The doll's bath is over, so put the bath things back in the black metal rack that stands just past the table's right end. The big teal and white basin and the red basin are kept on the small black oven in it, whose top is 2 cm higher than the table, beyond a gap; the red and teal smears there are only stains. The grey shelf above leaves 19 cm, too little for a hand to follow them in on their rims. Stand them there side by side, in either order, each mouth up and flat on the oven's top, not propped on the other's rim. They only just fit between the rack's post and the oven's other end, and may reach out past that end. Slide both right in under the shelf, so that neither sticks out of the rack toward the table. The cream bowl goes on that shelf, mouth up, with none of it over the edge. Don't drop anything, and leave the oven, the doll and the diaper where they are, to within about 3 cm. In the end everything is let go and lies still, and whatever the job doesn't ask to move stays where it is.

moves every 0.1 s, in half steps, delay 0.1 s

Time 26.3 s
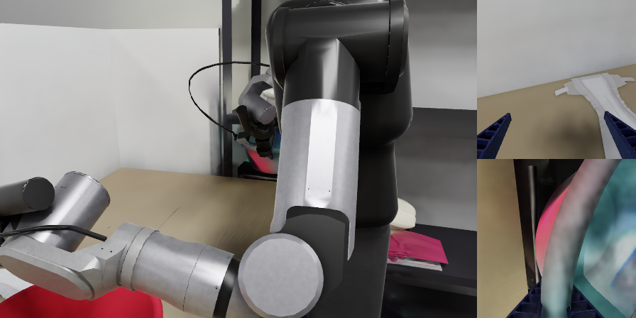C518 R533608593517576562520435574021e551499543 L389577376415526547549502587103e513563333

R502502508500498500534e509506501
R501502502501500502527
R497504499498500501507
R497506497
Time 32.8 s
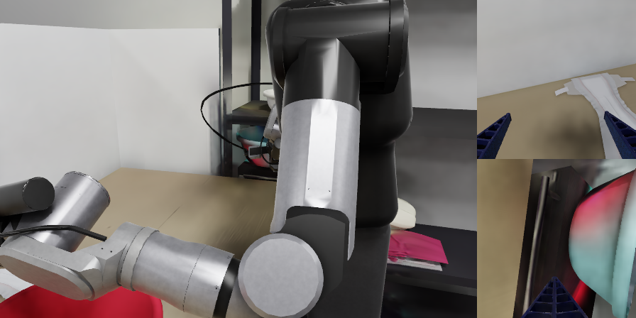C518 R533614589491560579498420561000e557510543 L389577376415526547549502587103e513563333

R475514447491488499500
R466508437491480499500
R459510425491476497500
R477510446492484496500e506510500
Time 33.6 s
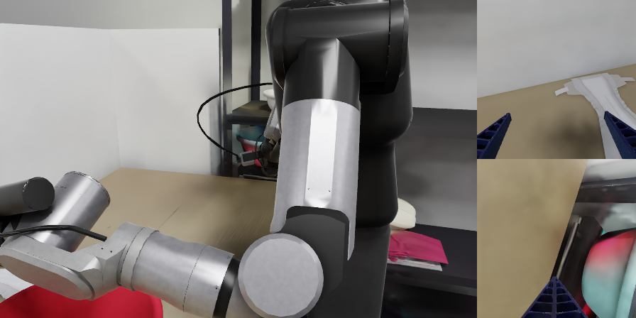C518 R520614570474565571480424562000e556512543 L389577376415526547549502587103e513563333

R474510445493484498500
R467508435492478496500
R461508422491476497500
R474506445493486498500
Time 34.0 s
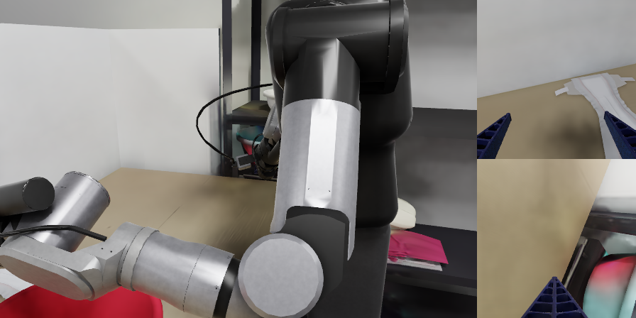C518 R514614561467567566472426561000e555514543 L389577376415526547549502587103e513563333

R476508445491484499514
R468506432492478496506
R462506420491476497500
R474506443491484499500
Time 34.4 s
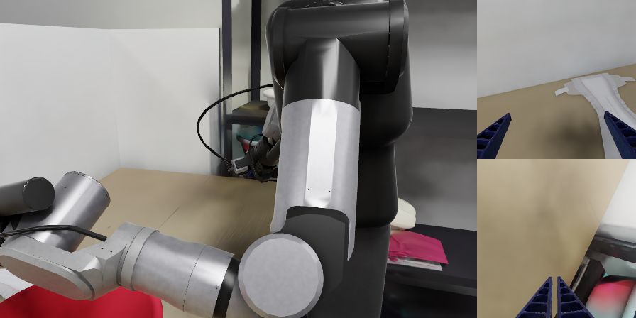C518 R507613551460569560463428558006e553516543 L389577376415526547549502587103e513563333

R479506446493484498506
R470504432492478496506e499520496
R464504419492476496500e494522495
R478504444493484498500
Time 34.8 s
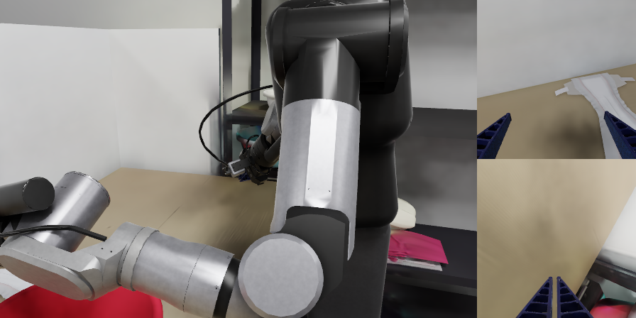C518 R501613541453571553454430554007e552518542 L389577376415526547549502587103e513563333

R478504442493484498507
R470502432492478496507
R464502419491474497500
R480502443493484498500
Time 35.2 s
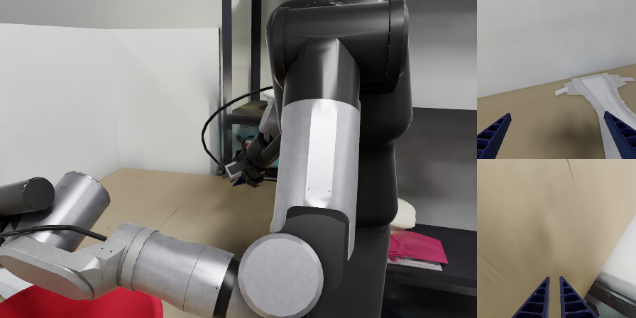C518 R495613531448573544446431549013e549521541 L389577376415526547549502587103e513563333

R481502441493484498507
R473500429495476497507
R468500418493474498500
R482502443493484498500
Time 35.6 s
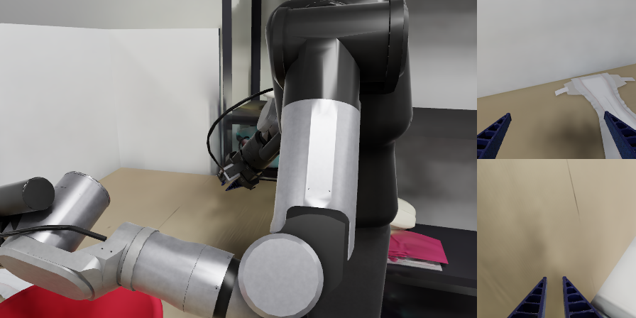C518 R489612520443574536439433541019e546523540 L389577376415526547549502587103e513563333

R484500442492482496507
R477500428494476495507
R471498415492474496500e484524490
R486500442495484497500e496518493
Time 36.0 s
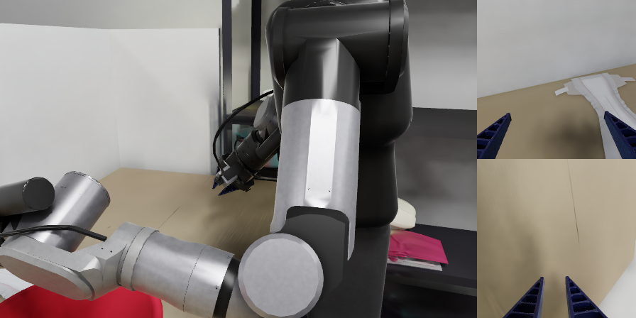C518 R483611507440576525431435531026e542525539 L389577376415526547549502587103e513563333

R486498443493484498507
R482496428494476495507
R475494415493472498500
R488498441493482498500
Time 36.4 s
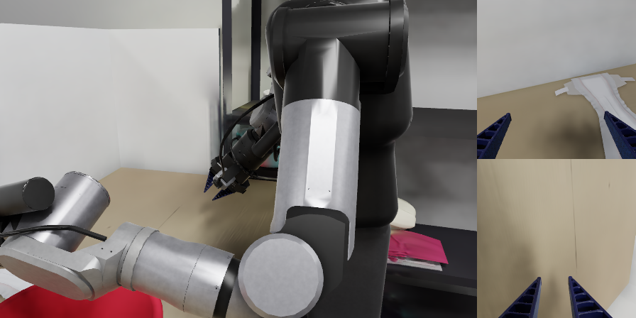C518 R478610497438577515427436523032e539528537 L389577376415526547549502587103e513563333

R490498442495484497506
R485496425497476497506
R482492416494472495500
R491496444495484497500
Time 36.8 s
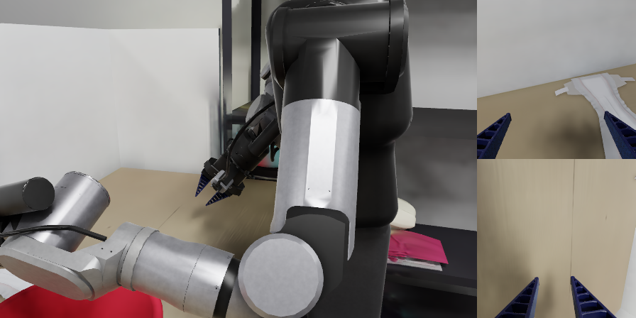C518 R475609486438578506423438512037e534530535 L389577376415526547549502587103e513563333

R490494442496484499507e486514490
R487494426495476497507
R484492417494474495500
R489494447495484497500
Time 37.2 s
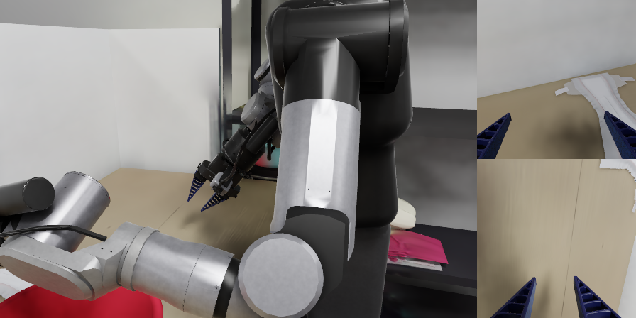C518 R471607474439579497421439502043e529531533 L389577376415526547549502587103e513563333

R489492445496482499507
R491492432497476497507
R488488416495472497500
R493494445497484499500
